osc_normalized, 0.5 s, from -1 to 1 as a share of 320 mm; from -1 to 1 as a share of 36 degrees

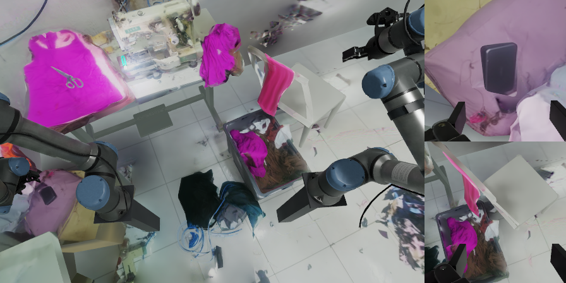R 374 -530 408, 47 0 -88, 1 -100 1, 88. L 126 926 -67, -1 0 -100, -59 81 1, 87. Camera -254 24 1093, 44 -1 -90, -7 -100 -2

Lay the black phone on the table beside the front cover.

[0.000, 0.000, 0.000, 0.000, 0.000, 0.000, -1.00, -0.126, -0.121, -0.038, 0.236, -0.313, 0.042, -1.00]
